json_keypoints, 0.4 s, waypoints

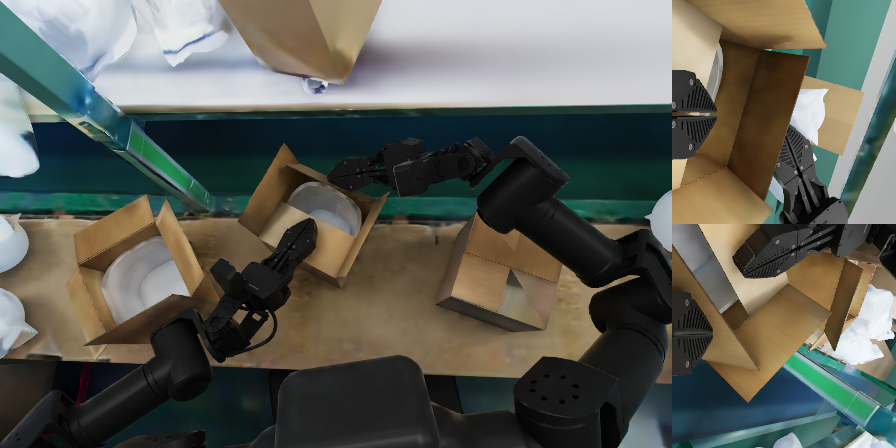R 457 -31 253, 19 84 -51, 89 7 45, 1. L 380 37 208, 72 -65 -25, -58 -76 31, 3. Camera 150 -30 1043, 26 2 -96, -16 -99 -6
{"right": {"points": [433.7, -131.1, 314.4, 447.3, -31.5, 247.9, 466.2, -30.0, 257.6]}, "left": {"points": [293.1, 114.4, 237.9, 373.1, 28.1, 211.7, 386.2, 45.4, 204.8]}}

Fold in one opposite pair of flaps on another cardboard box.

{"right": {"points": [419.9, -98.7, 314.7, 421.0, -11.1, 232.0, 440.4, -5.7, 241.0]}, "left": {"points": [293.1, 114.4, 237.9, 373.1, 28.1, 211.8, 386.3, 45.5, 204.8]}}
